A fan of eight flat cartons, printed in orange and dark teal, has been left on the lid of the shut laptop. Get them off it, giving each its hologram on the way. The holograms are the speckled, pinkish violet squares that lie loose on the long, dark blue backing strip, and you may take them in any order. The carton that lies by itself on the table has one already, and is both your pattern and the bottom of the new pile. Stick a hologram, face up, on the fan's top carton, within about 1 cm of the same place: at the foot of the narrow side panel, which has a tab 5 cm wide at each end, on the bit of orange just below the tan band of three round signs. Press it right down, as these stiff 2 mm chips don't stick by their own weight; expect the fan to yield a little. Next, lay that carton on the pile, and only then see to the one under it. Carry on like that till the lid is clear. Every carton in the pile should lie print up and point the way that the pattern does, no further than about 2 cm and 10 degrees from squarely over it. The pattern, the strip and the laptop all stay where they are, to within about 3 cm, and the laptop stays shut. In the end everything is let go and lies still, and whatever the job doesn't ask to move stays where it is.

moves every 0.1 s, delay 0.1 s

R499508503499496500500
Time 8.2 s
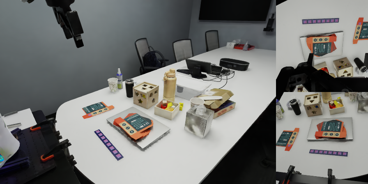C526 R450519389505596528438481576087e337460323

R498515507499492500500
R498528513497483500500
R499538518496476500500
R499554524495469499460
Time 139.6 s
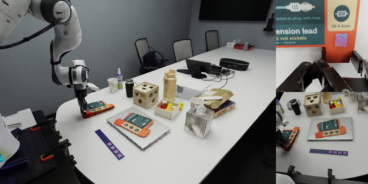C526 R409645477498599487556490418049e416487417

R502509507
R501507505
R501504502
hold
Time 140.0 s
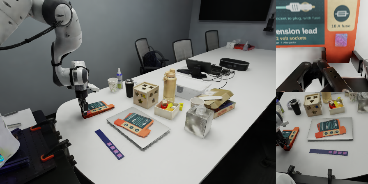C526 R409647479499599487557490419049e416489418

hold
hold
R500499498
R500499498
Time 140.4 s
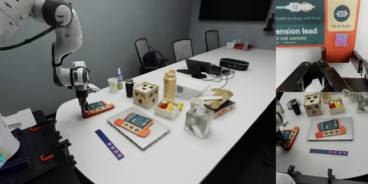C526 R410647479499599487558490419049e416489419

R499499498
R499499498
R499499498
R499499498
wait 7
R499499499500500500515
R499499499500500500515
R499499499500500500515
R500498501501500500506
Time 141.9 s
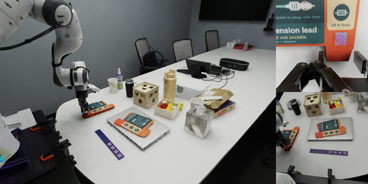C526 R409647479499599487558490419061e416489419

R501498502
R501498502
R501498502
R501498502
R501499502
hold
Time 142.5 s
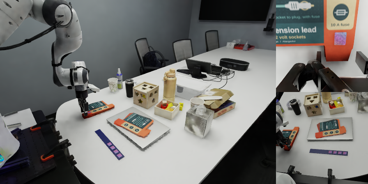C526 R409647479499599487558490419064e416489419

hold
hold
hold
hold
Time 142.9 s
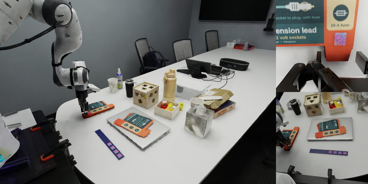C526 R410647479499599487558490419064e416489419

hold
hold
R502493497
R504485495
R513477484500506500500
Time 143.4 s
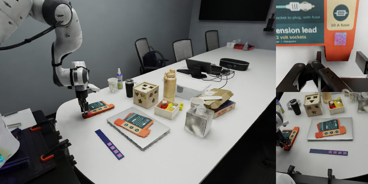C526 R410647479499599488558491419064e416488418

R520470474500511500500
R526470464501524500464
R528471458502535500464
R530475452502542500468
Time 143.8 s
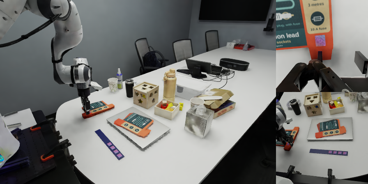C526 R417640473498599489548491413055e418482412

R532478448502546499478
R535481445502548499488
R536483444502549498500
R538487443502549498500
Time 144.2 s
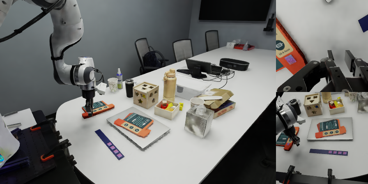C526 R428635458495600494506494400028e420474402

R539489443502549497500
R539493444502549497500
R539497446501549497500
R541503445501548497500
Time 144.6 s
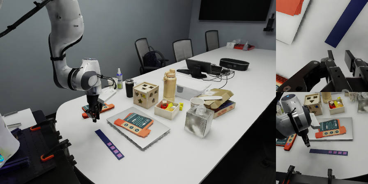C526 R441633440496600498460497409027e421469395

R543509445500547497500
R542520447500534498500
R540530451500522499500
R530537465500512500500
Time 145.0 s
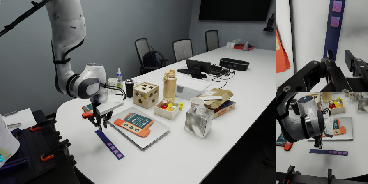C526 R454635422499600500427499431027e424470390

R523541478500507500500
R516538492
R512533500
R510527503
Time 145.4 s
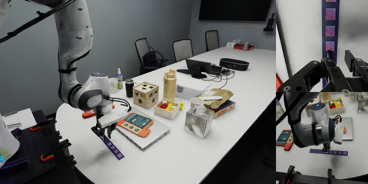C526 R459643413499600500421499438027e431476389

R510521503
R510517503
R509515503
R509514503
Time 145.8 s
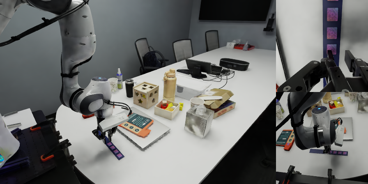C526 R459647414499600501421499438027e433480390

R508513502
R508513502
R508513502
R508514502
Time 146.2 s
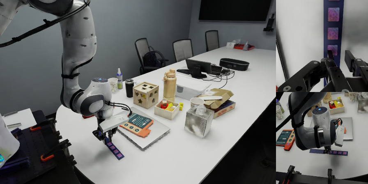C526 R459648414499600501421499438027e434481391

R508514502
R508514502
R508514502
R508512502
